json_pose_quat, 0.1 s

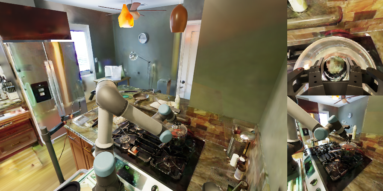R 590 -180 425, 66 -9 -74, -14 -99 -1, 40. Camera -321 -493 1070, 75 53 -39, 57 -82 0
{"arm": {"position": [0.590, -0.180, 0.425], "rotation": [0.022, 0.932, -0.068, 0.356], "gripper": 0.040}}

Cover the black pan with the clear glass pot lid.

{"arm": {"position": [0.594, -0.163, 0.472], "rotation": [0.018, 0.932, -0.058, 0.357], "gripper": 0.000}}
